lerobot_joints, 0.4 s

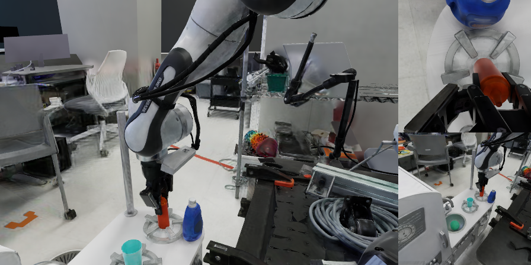R joints -14 77 0 -73 -3 143 -11, 626 -167 78, -12 0 -99, 1 100 0, 33. Camera 260 412 563, 36 -87 -34, -92 -39 0
{"j1.pos": -14.5, "j2.pos": 77.1, "j3.pos": -0.3, "j4.pos": -72.7, "j5.pos": -3.2, "j6.pos": 143.1, "j7.pos": -11.4, "grip.pos": 38}

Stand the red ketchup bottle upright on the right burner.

{"j1.pos": -14.5, "j2.pos": 77.3, "j3.pos": -0.4, "j4.pos": -72.5, "j5.pos": -3.2, "j6.pos": 143.1, "j7.pos": -11.3, "grip.pos": 6}
